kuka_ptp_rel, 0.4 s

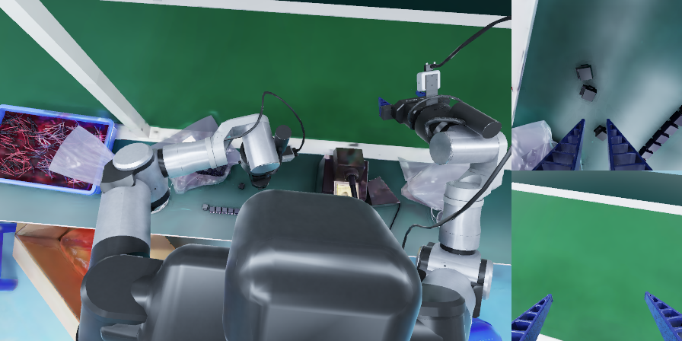R joints -24 -38 -11 -103 -45 68 -97, 541 -326 208, 78 20 -59, 26 -97 2, 103. L joints -61 29 -61 -93 57 92 83, 325 52 42, 0 -1 -100, -91 -42 1, 27. Camera 81 28 972, 27 2 -96, 9 -100 0

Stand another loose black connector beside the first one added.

L: PTP_REL {A1 -3.47, A2 -8.61, A3 0.63, A4 15.20, A5 -1.10, A6 -2.85, A7 -1.34}
L: GRIP(25.7)
